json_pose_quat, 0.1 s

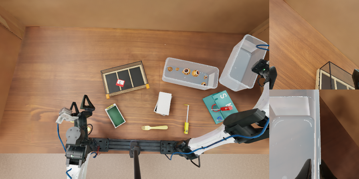R 456 -643 180, 61 -34 -72, -49 -87 -1, 8. L 228 286 176, 95 25 -19, 31 -76 58, 94. Camera 156 9 862, 20 0 -98, 4 -100 0
{"right": {"position": [0.456, -0.643, 0.180], "rotation": [0.092, 0.896, -0.236, 0.365], "gripper": 0.008}, "left": {"position": [0.228, 0.286, 0.176], "rotation": [0.116, 0.696, 0.330, 0.627], "gripper": 0.094}}

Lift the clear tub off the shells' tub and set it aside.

{"right": {"position": [0.471, -0.663, 0.175], "rotation": [0.078, 0.893, -0.180, 0.405], "gripper": 0.000}}
